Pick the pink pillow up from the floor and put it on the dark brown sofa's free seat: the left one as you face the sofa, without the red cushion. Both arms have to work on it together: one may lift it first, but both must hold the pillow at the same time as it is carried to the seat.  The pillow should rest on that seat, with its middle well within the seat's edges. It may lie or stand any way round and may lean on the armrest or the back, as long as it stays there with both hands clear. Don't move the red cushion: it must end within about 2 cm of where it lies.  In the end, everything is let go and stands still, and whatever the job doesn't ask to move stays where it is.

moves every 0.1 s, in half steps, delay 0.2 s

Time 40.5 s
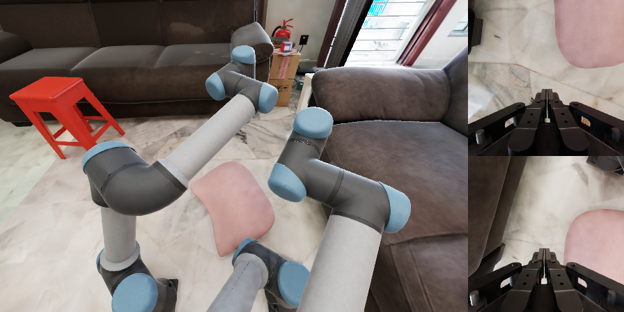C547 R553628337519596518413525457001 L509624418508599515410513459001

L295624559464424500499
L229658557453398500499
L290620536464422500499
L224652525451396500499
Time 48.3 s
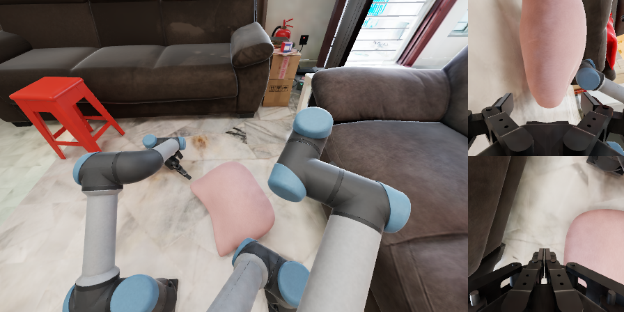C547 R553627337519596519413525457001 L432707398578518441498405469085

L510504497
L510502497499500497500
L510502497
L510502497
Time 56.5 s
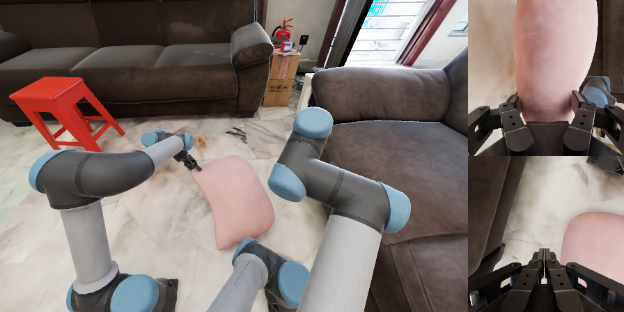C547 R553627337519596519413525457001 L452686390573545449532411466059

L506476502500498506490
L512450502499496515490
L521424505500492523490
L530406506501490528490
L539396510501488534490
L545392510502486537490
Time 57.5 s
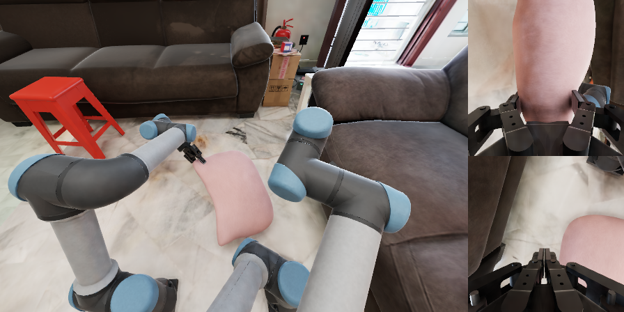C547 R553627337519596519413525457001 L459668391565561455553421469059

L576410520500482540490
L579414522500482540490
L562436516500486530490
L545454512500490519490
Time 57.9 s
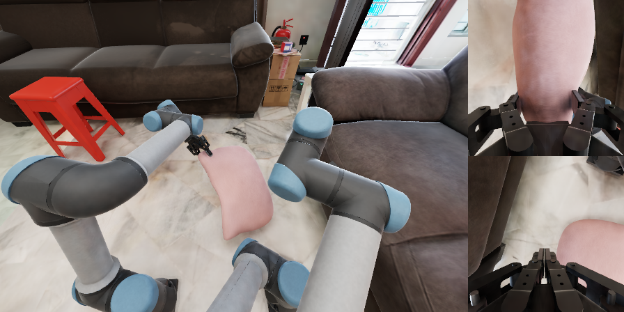C547 R553627337519596519413525457001 L468656394555573459570433474058

L525472507500494511490
L514484503
L508490503
L504494501
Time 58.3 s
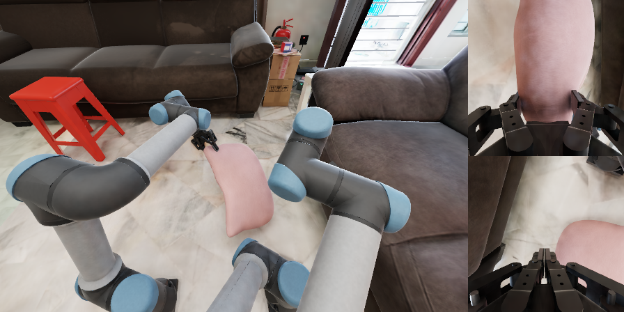C547 R553627337519596519413525457001 L472652395552576461575438477058

L502496501
hold
hold
hold
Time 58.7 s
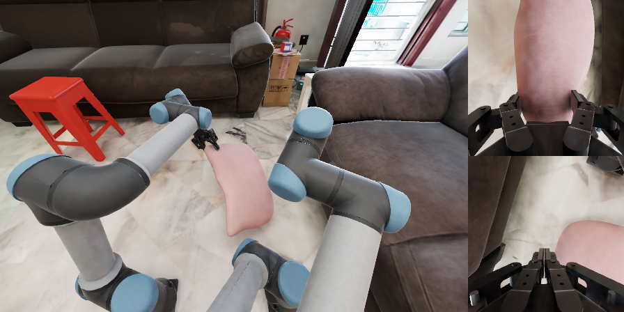C547 R553627337519596519413525457001 L472652395551577462575438477058

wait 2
R490504499502504501540 L506498506499498504490
R478510496503508503540 L511494512498496506490
R468514495505512504540 L517490519497494509490
R462516493504514506540 L519490524496492511490
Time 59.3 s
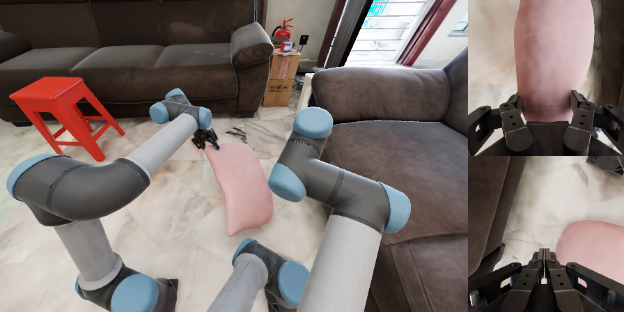C547 R552628337519596519412525459008 L473651396551577462576439477058

R460516492504514506540 L521490524498492512490
R458518492504514506540 L525492526497490514490
R457518491504514506540 L527492526499490515490
R457520491506516506540 L529492527498490516490
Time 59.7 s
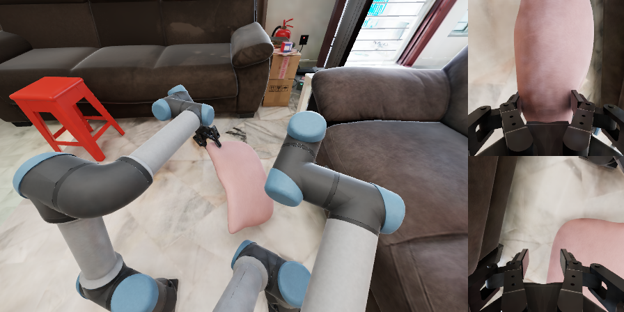C547 R548630336517597519410523464041 L475649398549579463578441480058

R455520490507516505532 L530492528498490516490
R458518492507514505519 L529492527498490516490
R458518492505514504506 L530492528498490516490
R460518492505514504500 L533492527500490517490
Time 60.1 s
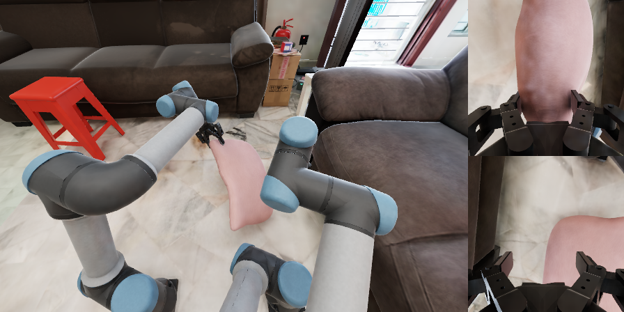C547 R542632335516597520407522471082 L479647401546582465583447484057

R460518492505512504500 L533490527500492517490
R461518490505512504500 L536490525500492519490
R465518492505512504500 L534490525500492517490
R467516492505512504500 L534492523500492517490
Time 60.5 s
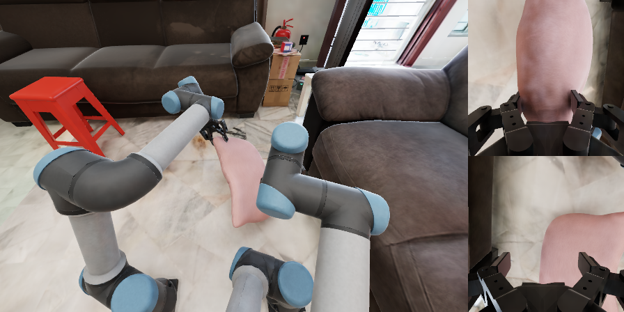C547 R537635334515596521405521476084 L483644404542585466587452487057

R469516493505510504500 L536492523502492518490
R469516493505510504500 L537492522502492518490
R470516494503510503500 L539490522502492520490
R470516494503508503500 L537492522502492518490
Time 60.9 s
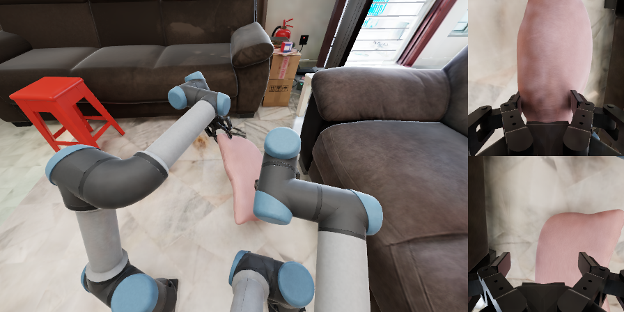C547 R533636333515596522404519480084 L487643406538587468590457489057

R472514494503508503500 L538492520502492518490
R474514495503506503500 L539494520502492518490
R476514496503506503500 L539494520502492518490
R476514496503506503500 L541494521502492518490
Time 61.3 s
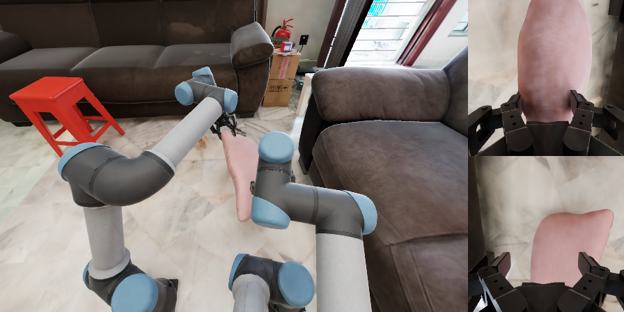C547 R530638332514596523403518484084 L491640409533590470593464492056

R478514496504506501500 L542496519502494518490
R478514496502506501500 L542496519502494518490
R480514497 L542498519504494518490
R482514498502504501500 L541500517502494518490
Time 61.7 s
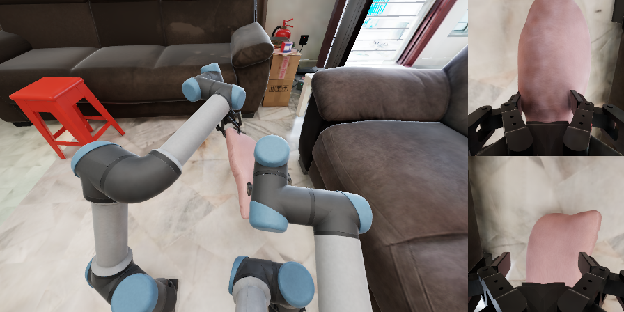C547 R527640332514596523402517487084 L496639411527592472595470494056

R484512498 L539500516503494516490
R485512499 L535502515503496516490
R487510500502504501500 L531502513504496514490
R490510499 L528504512502496513490
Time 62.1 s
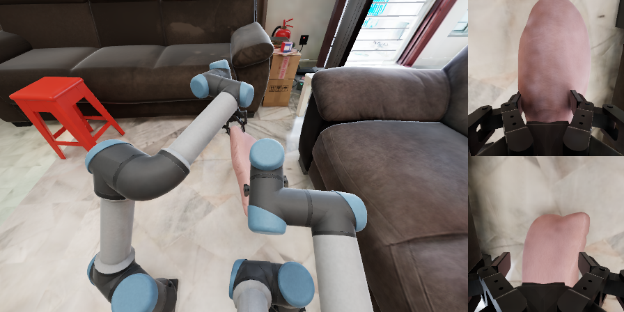C547 R525641332514596524402517488084 L501637412522594474597476496056

R492508499 L524504511502496511490
R494508500 L522506510500496511490
R494506500 L520506509501498509490
R496506501 L518506509501498509490
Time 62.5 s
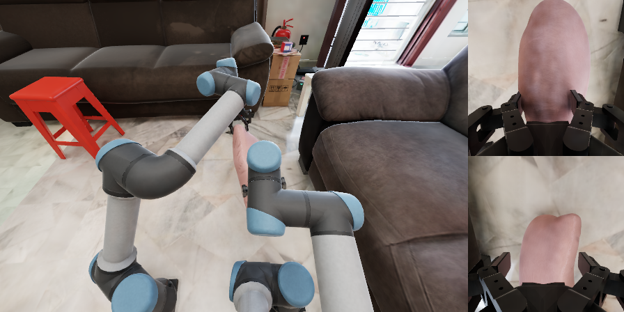C547 R524642331514596524402517490084 L505637413518595476598480497056

R496506501 L518508509501498509490
R496506501 L516508508501498509490
R496506501 L514508507502498507490
R497504501 L512508508502498507490
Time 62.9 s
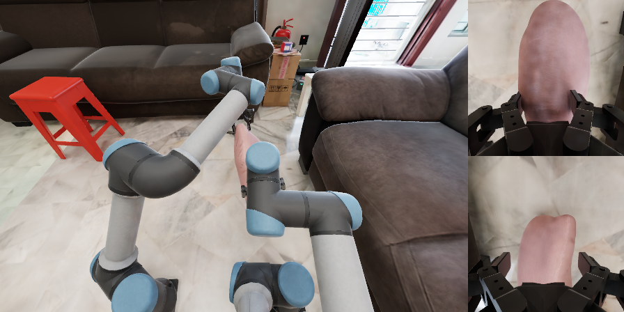C547 R523643331514596524402517490084 L507636414516596476599483498056

R498504499 L510508508500498506490
R498504499 L510508508500498506490
R498504499 L509508505
L509508505
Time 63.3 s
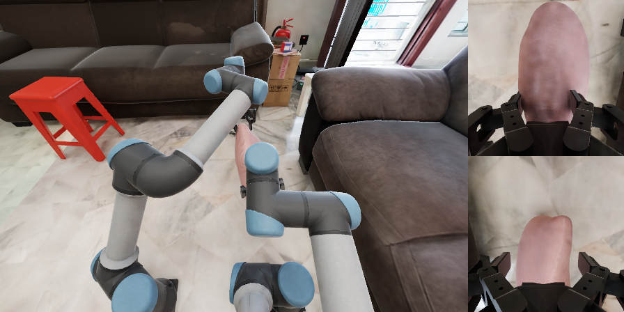C547 R523643331514596524402517490084 L509636415514596477599485498056

L509508505
R497502501 L509510505501500504490
L509510505
L509508505501500504490
